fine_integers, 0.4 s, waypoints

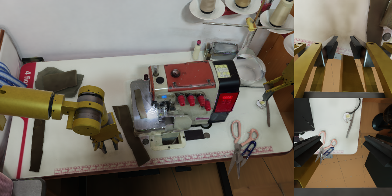R 432 -462 172, 2 0 -100, 0 -100 0, 91. L 356 145 53, 0 0 -100, 23 -97 0, 29. Camera 9 48 986, 50 -5 -86, -11 -99 0
43214,-46204,17181,31387,36,302,9100,35588,14548,5286,31173,3600,1,2926

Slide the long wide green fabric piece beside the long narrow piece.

43209,-46199,17153,31388,36,321,9100,33750,6085,4000,31065,4256,-7,2998
